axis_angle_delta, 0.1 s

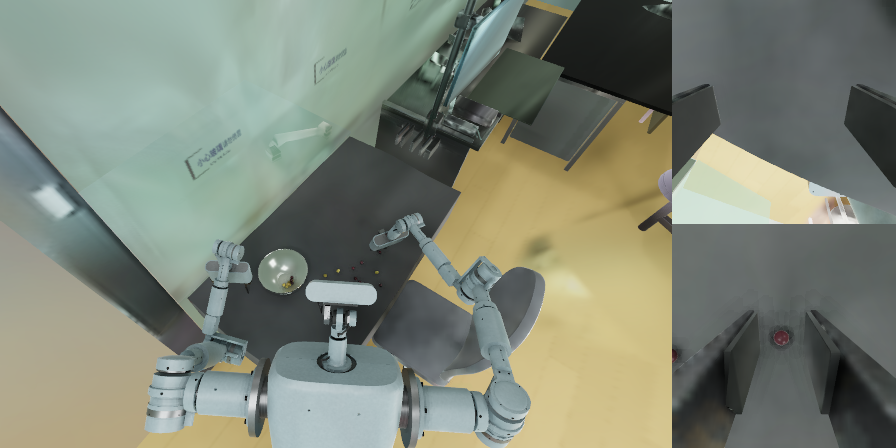R 718 -179 46, 26 12 -96, 44 -90 1, 30. L 443 415 110, -4 0 -100, 1 -100 0, 88. Camera -125 16 1444, 56 1 -83, 6 -100 3

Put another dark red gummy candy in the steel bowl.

right position: 0.0 0.1 -0.9; rotation: 0.04 0.52 0.85 0.2; gripper: 2.9
left position: 0.0 0.0 0.0; gripper: 8.7
